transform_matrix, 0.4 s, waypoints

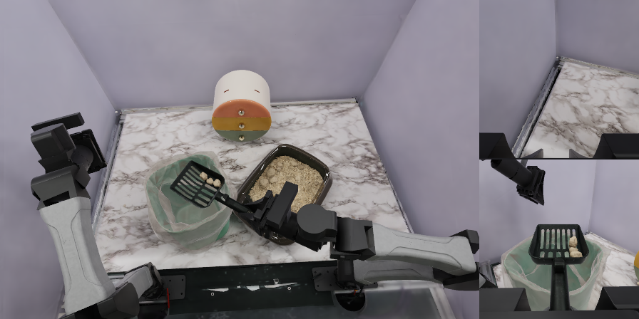R 124 9 304, 52 83 -18, 85 -53 0, 20. L 288 408 328, 79 28 -55, 33 -95 -1, 30. Camera -115 25 925, 54 -1 -84, -5 -100 -1
right matrix: 0.092 0.847 0.524 0.124 0.150 -0.532 0.833 0.009 0.984 0.002 -0.176 0.304; gripper: 0.020
left matrix: 0.519 0.326 0.790 0.288 0.169 -0.945 0.279 0.408 0.838 -0.011 -0.546 0.328; gripper: 0.030

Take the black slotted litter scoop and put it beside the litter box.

right matrix: 0.092 0.847 0.523 0.124 0.151 -0.531 0.834 0.010 0.984 0.002 -0.177 0.303; gripper: 0.000
left matrix: 0.500 0.309 0.809 0.295 0.160 -0.951 0.264 0.411 0.851 -0.002 -0.525 0.330
